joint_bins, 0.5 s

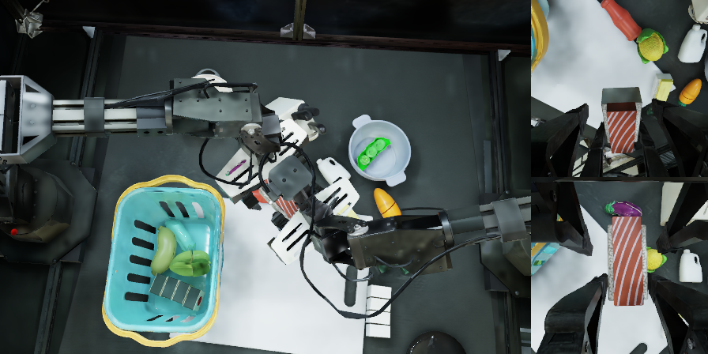R joints 11 7 9 -36 56 73, 4 -2 179, 41 41 -81, 71 -70 0, 36. L joints 9 13 -3 -10 74 -124, 30 25 180, -15 -15 -98, 71 -70 0, 64. Camera -187 23 980, 29 2 -96, 7 -100 0

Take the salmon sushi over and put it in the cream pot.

128 127 129 127 127 129 102 128 128 128 127 127 127 123
